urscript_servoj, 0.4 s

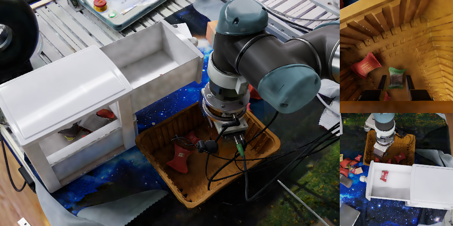R joints -12 -100 127 -117 -90 106, 386 31 27, -1 -1 -100, -88 47 0, 31. Camera 123 411 724, 46 -40 -79, -65 -76 1
servoj([-0.2059, -1.7368, 2.2177, -2.0334, -1.5719, 1.8505])
rq_move(181)

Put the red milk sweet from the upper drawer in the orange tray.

servoj([-0.1985, -1.8119, 1.9045, -1.6289, -1.5900, 1.3089])
rq_move(180)
